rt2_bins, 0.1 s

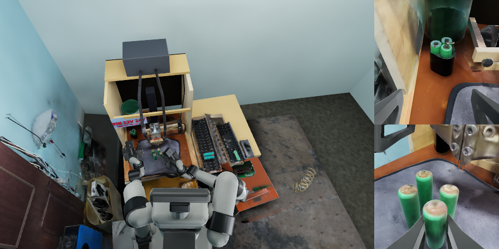R 412 127 54, 55 78 -28, 82 -57 1, 18. L 453 308 91, 92 23 -33, 25 -97 0, 65. Camera -193 -10 1291, 56 -1 -83, 1 -100 2

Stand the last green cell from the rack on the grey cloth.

0 129 128 129 128 127 128 255 128 128 128 128 128 128 69
